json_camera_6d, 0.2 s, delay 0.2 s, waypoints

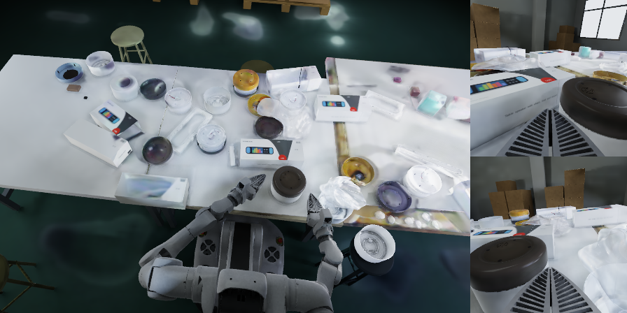R 378 198 1415, -7 -67 74, 99 2 11, 0. L 148 105 1477, 68 -42 60, 72 56 -41, 1. Camera 1411, 2 -53 -85
{"right": {"position": [0.378, 0.198, 1.415], "rotation": [0.086, -0.742, -0.665, 0.994, 0.019, 0.107], "gripper": 0.000}, "left": {"position": [0.148, 0.105, 1.477], "rotation": [0.166, -0.709, -0.685, 0.717, 0.564, -0.410], "gripper": 0.001}}

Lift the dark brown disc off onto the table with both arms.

{"right": {"position": [0.378, 0.196, 1.419], "rotation": [0.082, -0.741, -0.667, 0.994, 0.015, 0.106], "gripper": 0.000}, "left": {"position": [0.152, 0.102, 1.479], "rotation": [0.172, -0.710, -0.683, 0.721, 0.563, -0.404], "gripper": 0.001}}
